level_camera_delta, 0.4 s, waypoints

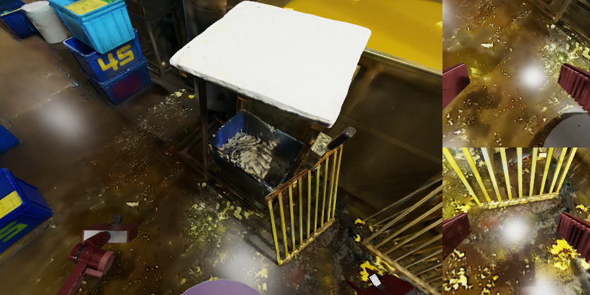R 559 1006 62, -22 81 55, 92 -3 40, 92. L -405 912 246, 0 87 50, 100 0 -1, 92. Base. Head 0 55. Camera 1131, 0 82 57, 100 0 0

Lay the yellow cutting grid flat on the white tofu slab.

L500500500500500500500 B520499521
